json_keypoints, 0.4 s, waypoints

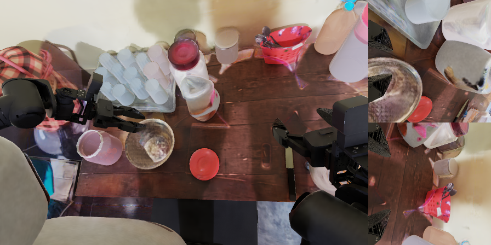R 370 -341 182, 76 21 -61, 26 -97 -1, 92. L 382 129 88, 6 -67 -74, -86 -41 30, 41. Camera 149 -202 716, 33 26 -91, 9 -97 -24
{"right": {"points": [277.9, -366.9, 254.7, 354.8, -287.0, 182.2, 384.2, -395.5, 181.0]}, "left": {"points": [374.8, 209.1, 176.8, 356.0, 116.3, 97.0, 408.4, 141.4, 78.7]}}

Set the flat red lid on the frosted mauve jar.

{"left": {"points": [386.8, 212.6, 205.8, 368.6, 119.4, 126.3, 421.9, 144.9, 108.1]}}
